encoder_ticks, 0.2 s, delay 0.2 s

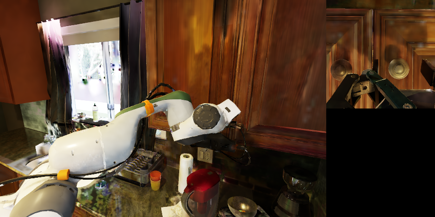R joints 20 16 -9 -71 57 140 -63, 778 259 597, 65 68 -35, -73 68 -2, 62. Camera 337 -331 835, 27 94 -23, 96 -27 0
2276,2233,1944,1240,2697,3637,1336,62

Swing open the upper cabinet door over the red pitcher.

2276,2240,1948,1248,2692,3647,1360,18
